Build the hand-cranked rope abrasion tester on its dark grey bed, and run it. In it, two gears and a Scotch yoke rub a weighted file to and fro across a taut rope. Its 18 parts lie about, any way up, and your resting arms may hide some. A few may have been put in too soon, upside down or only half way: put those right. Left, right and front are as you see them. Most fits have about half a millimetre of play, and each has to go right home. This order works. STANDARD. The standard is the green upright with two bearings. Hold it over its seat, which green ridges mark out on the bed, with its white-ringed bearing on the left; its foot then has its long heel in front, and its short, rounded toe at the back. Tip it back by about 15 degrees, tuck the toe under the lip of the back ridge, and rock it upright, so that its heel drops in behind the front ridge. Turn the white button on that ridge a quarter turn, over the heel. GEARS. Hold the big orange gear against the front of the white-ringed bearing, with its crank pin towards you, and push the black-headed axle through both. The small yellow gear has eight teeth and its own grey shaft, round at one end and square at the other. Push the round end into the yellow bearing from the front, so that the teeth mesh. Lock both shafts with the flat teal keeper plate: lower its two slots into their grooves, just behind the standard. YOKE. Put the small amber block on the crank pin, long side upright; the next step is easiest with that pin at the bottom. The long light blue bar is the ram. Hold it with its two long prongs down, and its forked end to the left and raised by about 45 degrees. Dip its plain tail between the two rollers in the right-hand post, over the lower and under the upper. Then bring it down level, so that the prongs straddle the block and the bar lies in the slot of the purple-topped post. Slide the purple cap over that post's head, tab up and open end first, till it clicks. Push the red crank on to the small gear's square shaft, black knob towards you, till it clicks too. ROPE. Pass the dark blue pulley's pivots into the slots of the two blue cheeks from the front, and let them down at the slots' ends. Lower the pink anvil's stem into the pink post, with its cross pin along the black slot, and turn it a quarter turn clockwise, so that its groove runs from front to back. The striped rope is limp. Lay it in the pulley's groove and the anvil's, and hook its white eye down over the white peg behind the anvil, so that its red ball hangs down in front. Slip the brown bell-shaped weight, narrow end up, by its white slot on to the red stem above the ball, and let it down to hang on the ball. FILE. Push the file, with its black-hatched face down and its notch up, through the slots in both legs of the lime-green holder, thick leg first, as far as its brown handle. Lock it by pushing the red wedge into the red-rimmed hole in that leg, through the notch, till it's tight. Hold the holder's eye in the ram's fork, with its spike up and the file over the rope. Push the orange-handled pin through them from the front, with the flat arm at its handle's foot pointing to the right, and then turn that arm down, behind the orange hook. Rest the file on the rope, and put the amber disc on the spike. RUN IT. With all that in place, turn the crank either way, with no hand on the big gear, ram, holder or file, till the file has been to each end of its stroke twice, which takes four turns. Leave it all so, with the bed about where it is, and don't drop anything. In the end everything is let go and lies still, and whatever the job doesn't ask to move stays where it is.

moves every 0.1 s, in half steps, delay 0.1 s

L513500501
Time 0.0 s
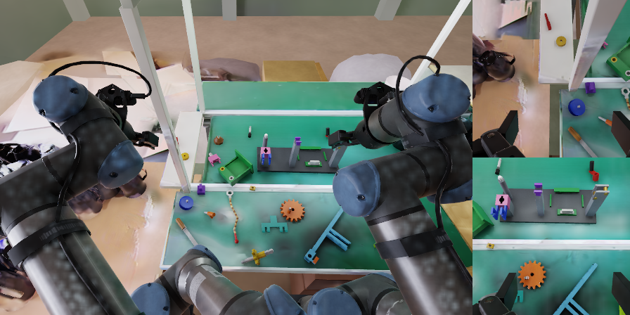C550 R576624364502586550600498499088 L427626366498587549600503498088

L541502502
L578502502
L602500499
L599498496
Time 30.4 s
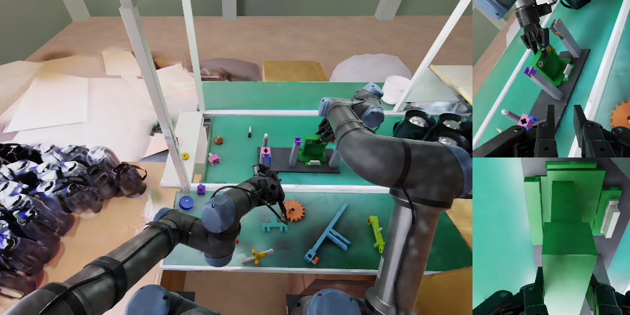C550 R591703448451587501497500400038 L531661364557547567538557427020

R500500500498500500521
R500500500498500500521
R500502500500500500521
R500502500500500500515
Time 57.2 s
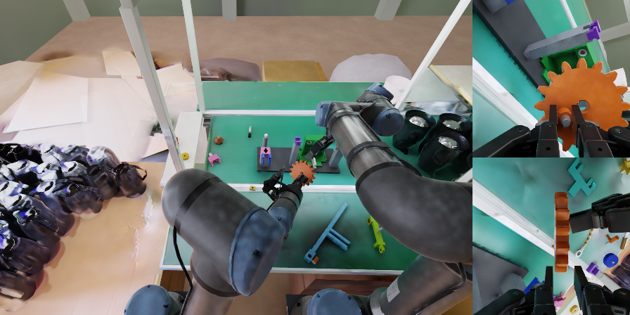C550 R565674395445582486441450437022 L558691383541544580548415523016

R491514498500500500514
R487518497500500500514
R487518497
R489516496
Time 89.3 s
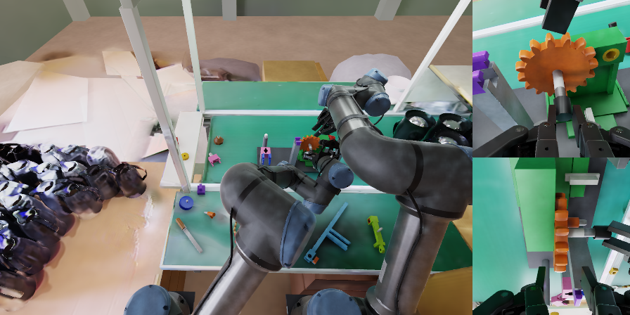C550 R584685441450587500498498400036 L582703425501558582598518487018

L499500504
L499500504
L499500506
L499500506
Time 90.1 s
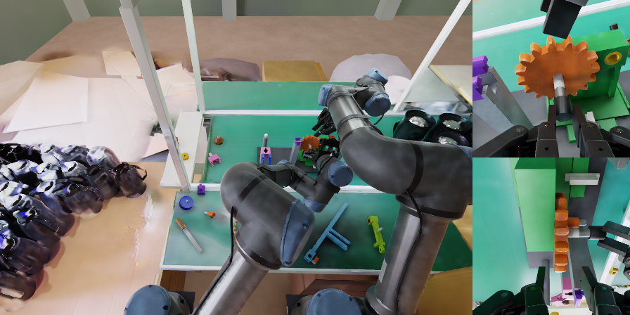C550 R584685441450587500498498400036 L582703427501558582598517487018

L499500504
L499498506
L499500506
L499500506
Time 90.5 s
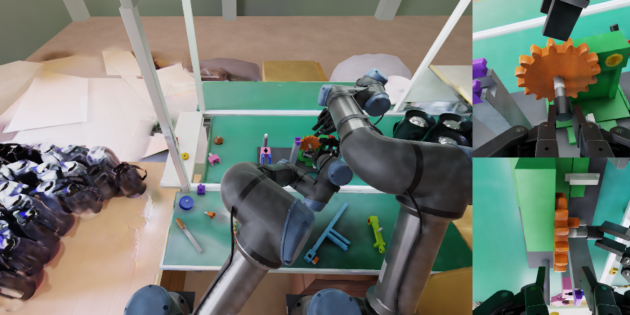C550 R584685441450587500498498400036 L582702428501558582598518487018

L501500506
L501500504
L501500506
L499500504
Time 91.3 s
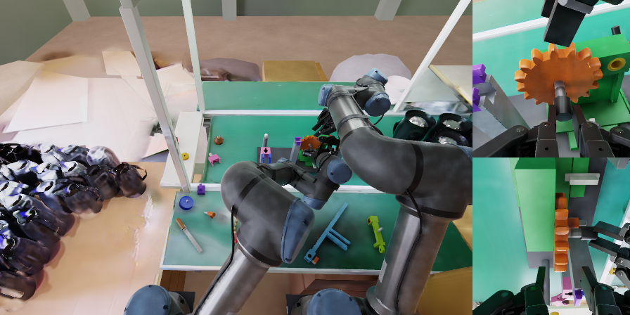C550 R584685441450587500498498400036 L582703430501558582598517487018

L501500504
L499500504
L501500504
L501500506
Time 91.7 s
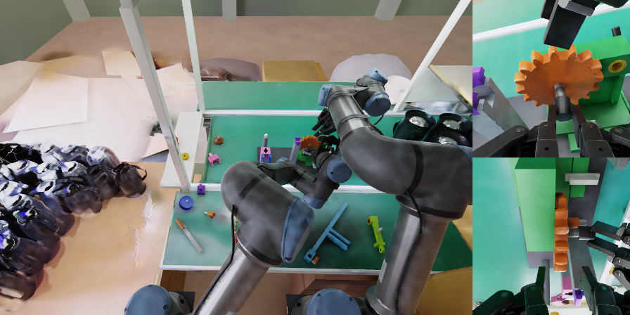C550 R584685441450587500498498400036 L582703430501558582598517487018

L501500506
L499500506
L499500506
L499498506
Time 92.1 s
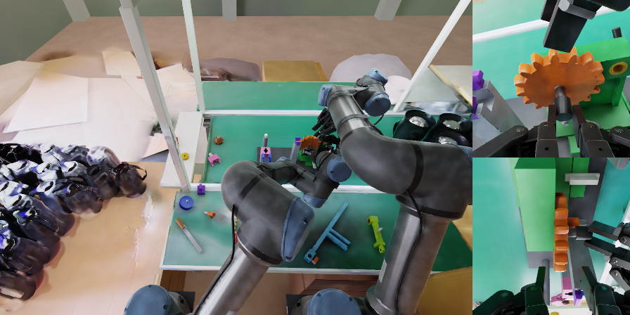C550 R584685441450587500498498400036 L582703431501558582598517487018

L501500504
L501500504
L501500506
L499500506
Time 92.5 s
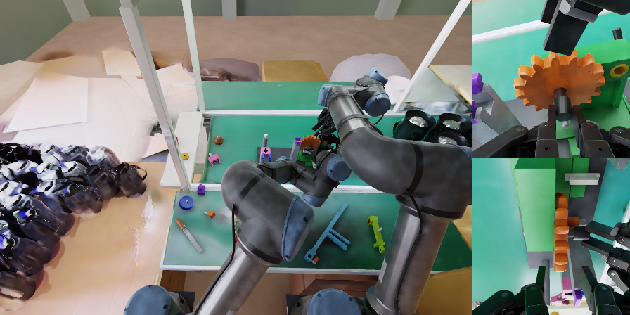C550 R584685441450587500498498400036 L582703432501558582598518487018

L499500506
L499500506
L501498506
L501500506
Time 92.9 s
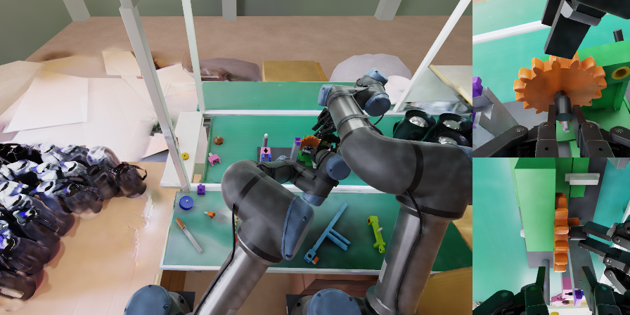C550 R584685441450587500498498400036 L582703433501558582598518487018

L501500504
L499500506
L499500506
L499500506
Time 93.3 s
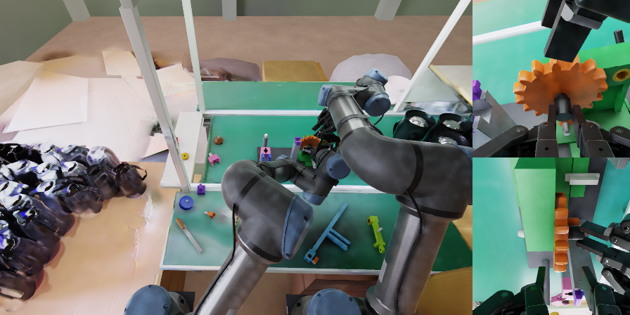C550 R584685441450587500498498400036 L582703434501558582598517487018

L501500506
L501500504
hold
hold
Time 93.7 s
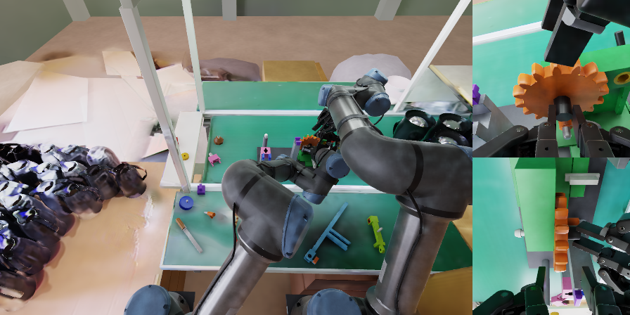C550 R584685441450587500498498400036 L582703435501558582598518487018

hold
hold
L500500500498500500514
L500500500498500500510
L500498500498500500510
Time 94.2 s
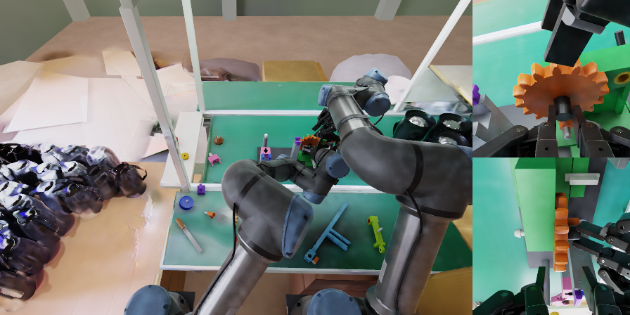C550 R584685441450587500498498400036 L582703435501559581597518486027

L500494500
L500494500
hold
hold
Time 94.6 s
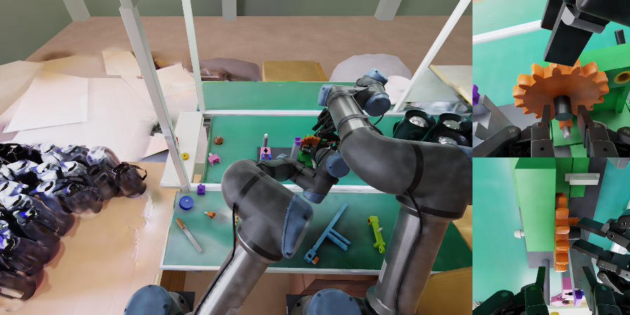C550 R584685441450587500498498400036 L582703435501559581597518486028

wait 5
L500492488
L499482476
L499470457
L501466447
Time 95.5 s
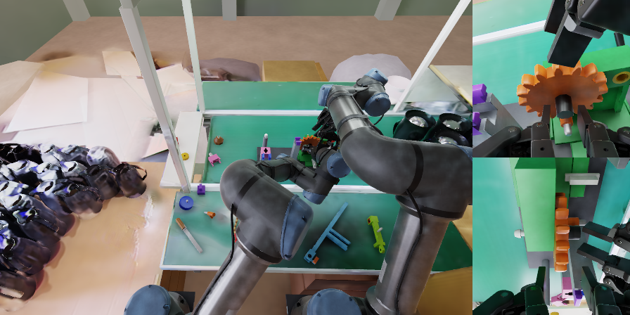C550 R584685441450587500498498400036 L582700432500558581598518487028

L502464451
L502462461
L503446473
L501432473
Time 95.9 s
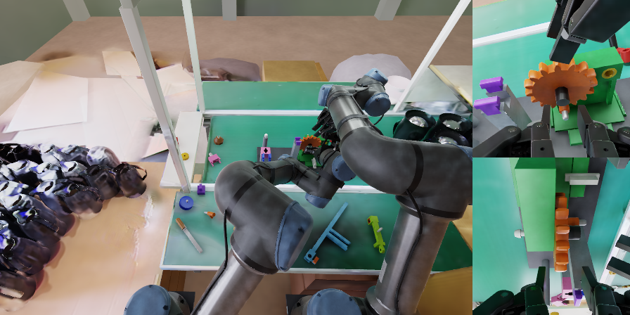C550 R584685441450587500498498400036 L582690424500558581598518487028

L501450484
L500480492
L502504498
L502504498
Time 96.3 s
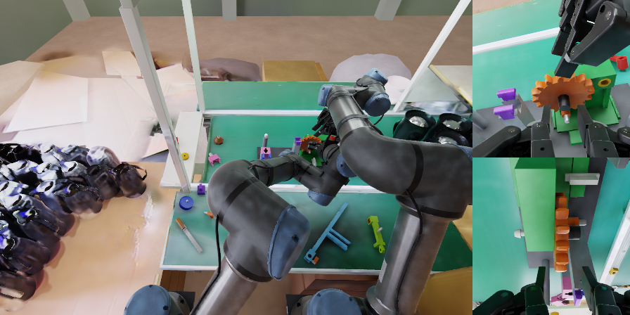C550 R584685441450587500498498400036 L582685422501558581597518487028

L502504498
L502504498
L502504498
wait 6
R496478501501496494500
R489420498504484479500
R483344487506470462500
R481292469508460451500
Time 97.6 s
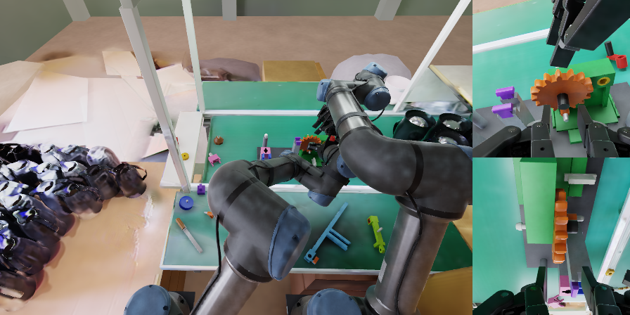C550 R582668439464593497509500400036 L582685422501559581597518487028

R484294454507462454500
R489348459505472466500
R495426478503486485500
R499480494
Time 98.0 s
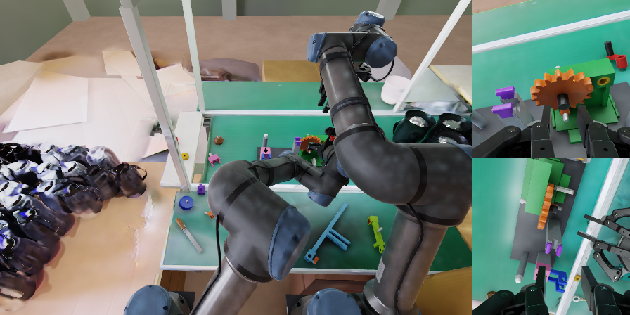C550 R581644433482598495524500403036 L582685422501559581597518487028

hold
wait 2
L498502500
L498506498498498498500
L495514495493496495500
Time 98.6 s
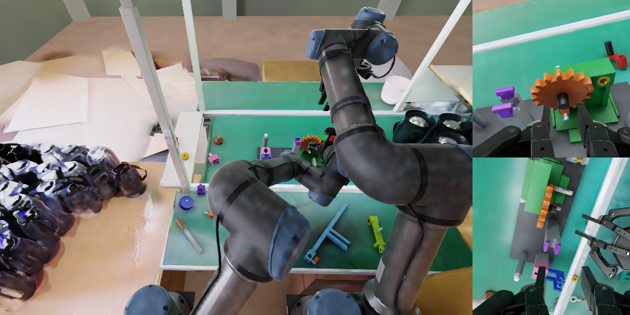C550 R581644433482598495525500403036 L582686422500559581598517487028

L492522489488492490500
L488526484485488487500
L484528481483484485500
L481534475480480484500
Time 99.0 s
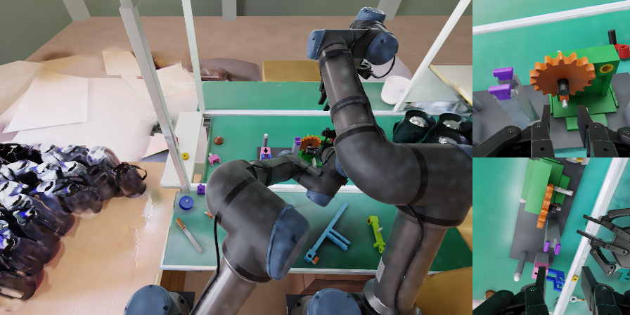C550 R581644433482598495525500403036 L581692419499566575599510492028

L475540470476476483500
L472544463474472481500
L466548456472468481500
L462550447472462481500
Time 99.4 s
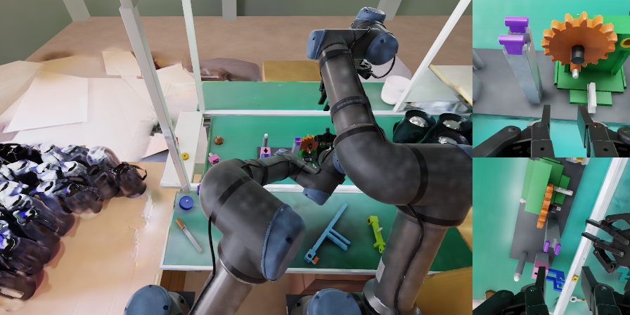C550 R581644433482598495525500403036 L575702411495579561599499511028

L457550440470458484500
L453548432468454484500
L448546425468450486500
L444544418469444488500
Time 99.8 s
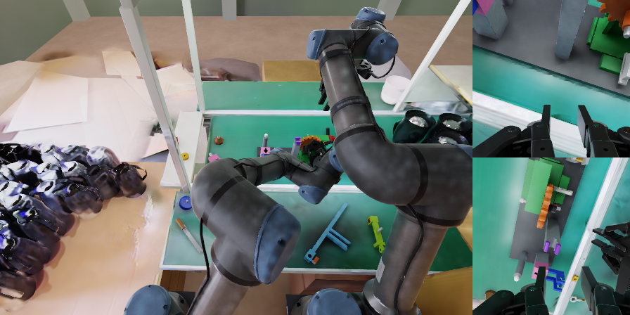C550 R581644433482598495525500403036 L568711400488589544593495536028

L439540413470442492500
L438534407470440494500
L434528401471438498500
L434522397472434502500
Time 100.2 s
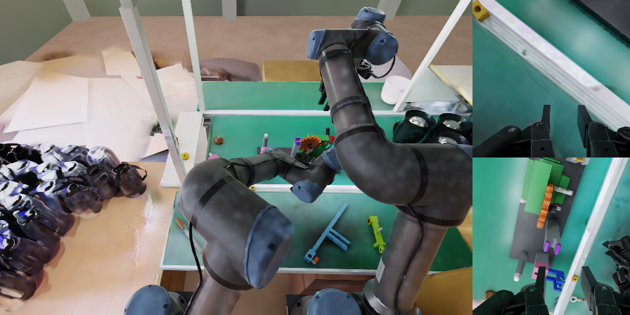C550 R581644433482598495525500403036 L555719380478596516570504572028

L434514397473434508500
L435508395476436511500
L437500395479438515500
L439496396481438516500
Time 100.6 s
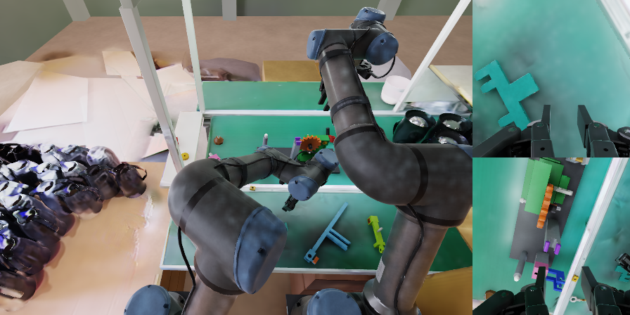C550 R581644433482598495525500403036 L543721361469595490535521591028

L443488402481440518500
L448484407484444520500
L451480412486448521500
L456478417488452523500
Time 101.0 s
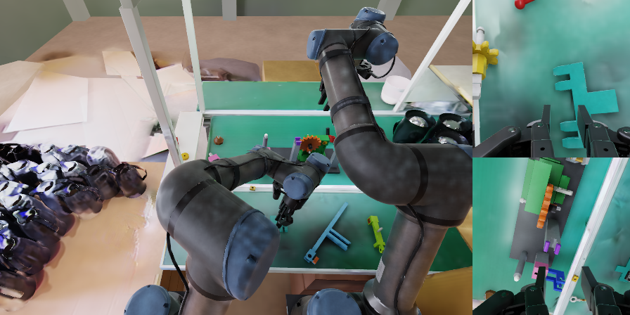C550 R581644433482598495525500403036 L535720345464589471503532595028

L460478427488458521500
L468478437490464520500
L473480448493470518500
L479480457495476515500
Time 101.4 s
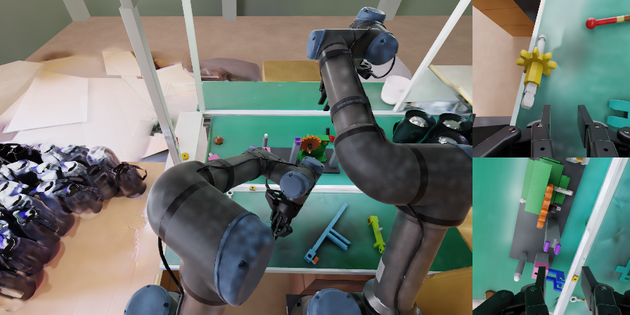C550 R581644433482598495525500403036 L528716332461581456474536589028

L485484468496482511500
L492488483497488507500
L497494495
L498496500
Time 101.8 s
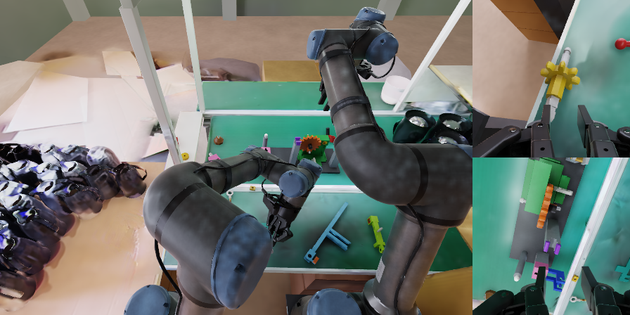C550 R581644433482598495525500403036 L526715329460578452466537587028

hold
hold
L500496502
L502498502
hold
